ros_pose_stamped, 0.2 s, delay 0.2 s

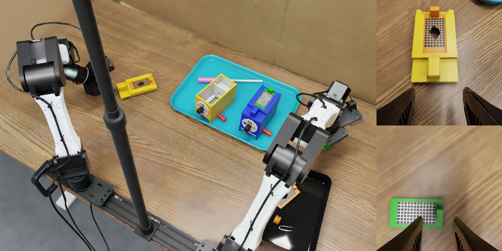R 516 -347 70, 38 -30 -88, -61 -79 1, 28. L 333 393 65, 54 -45 -71, -63 -78 2, 50. Camera -259 -285 1067, 48 29 -83, 51 -86 -1
right_pose: {position: {x: 0.5163, y: -0.3466, z: 0.0699}, orientation: {x: 0.917, y: -0.313, z: 0.233, w: 0.083}}
right_gripper: {position: 0.0281}
left_pose: {position: {x: 0.3331, y: 0.3933, z: 0.0654}, orientation: {x: 0.873, y: -0.305, z: 0.355, w: 0.136}}
left_gripper: {position: 0.0499}

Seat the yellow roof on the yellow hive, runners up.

right_pose: {position: {x: 0.5167, y: -0.3465, z: 0.0704}, orientation: {x: 0.917, y: -0.313, z: 0.234, w: 0.083}}
right_gripper: {position: 0.0282}
left_pose: {position: {x: 0.3433, y: 0.3898, z: 0.0577}, orientation: {x: 0.873, y: -0.306, z: 0.357, w: 0.134}}
left_gripper: {position: 0.0454}
